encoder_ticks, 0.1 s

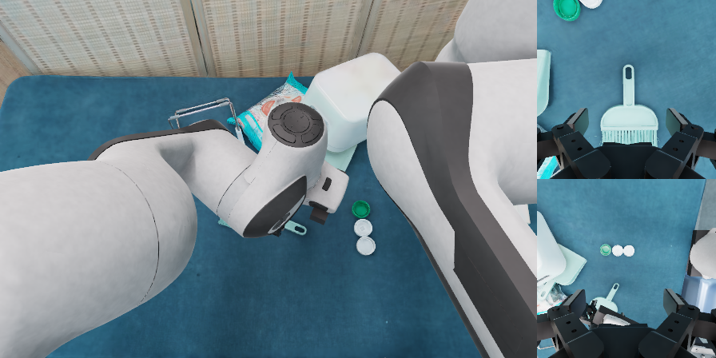R joints 0 -41 1 -146 1 102 44, 323 -244 368, -5 0 -100, -100 -3 5, 85. L joints -28 9 -15 -138 4 147 28, 363 -86 124, 0 0 -100, -88 48 0, 85. Camera 134 -41 858, 37 -1 -93, -7 -100 -1
2046,1581,2055,387,2054,3213,2549,85,1731,2145,1881,474,2090,3715,2372,85

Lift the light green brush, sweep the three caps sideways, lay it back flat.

done
